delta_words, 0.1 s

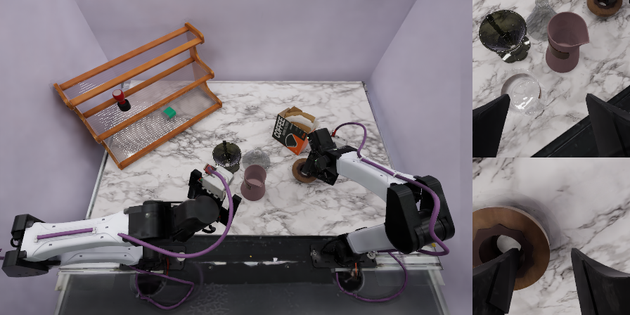R 301 822 390, 26 88 39, 87 -3 -49, 63. L -36 655 251, 50 45 74, 83 0 -56, 90. Camera 852, 0 87 49, 100 0 0

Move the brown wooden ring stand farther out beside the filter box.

R left 4 down 1 away 10 tipaway 2 tipleft 1 close 1 L left 25 down 12 tipaway 1 ccw 13 tipright 1
